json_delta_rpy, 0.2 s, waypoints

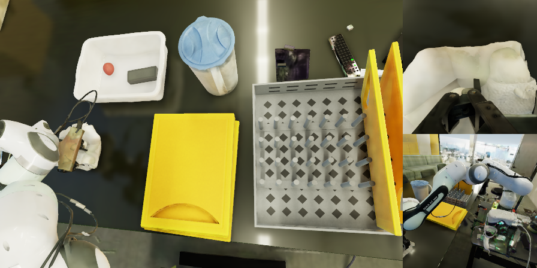R 586 478 58, -1 0 -100, -99 14 1, 50. Camera 453 -195 906, 25 24 -94, 6 -97 -24

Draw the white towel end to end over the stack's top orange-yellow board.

{"arm": {"position": {"x": -47.3, "y": 0.7, "z": 3.4}, "rotation": {"roll": 0.0, "pitch": -0.4, "yaw": -1.4}, "grip": 0.16}}
